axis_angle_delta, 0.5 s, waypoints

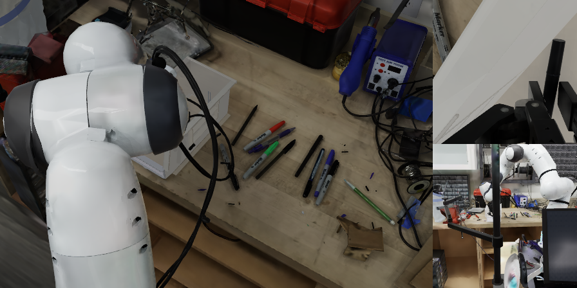R 545 324 24, 21 -32 -92, -52 76 -39, 19. Camera -100 -195 1072, 52 33 -79, 54 -84 0

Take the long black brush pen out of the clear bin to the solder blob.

position: 0.2 0.1 -0.6; rotation: 0.46 0.33 -0.82 1.3; gripper: 1.9
